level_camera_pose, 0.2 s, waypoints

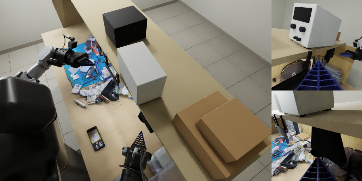R 31 678 219, 19 4 98, 97 13 -19, 0. L -222 592 562, 89 -19 -41, -45 -29 -85, 0. Camera 1060, 1 83 55, 100 -1 0
R508669305519504598597513481000 L445648390589481459455471415000

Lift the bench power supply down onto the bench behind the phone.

R507666306513507599598510486000 L446646389588485454452477415000
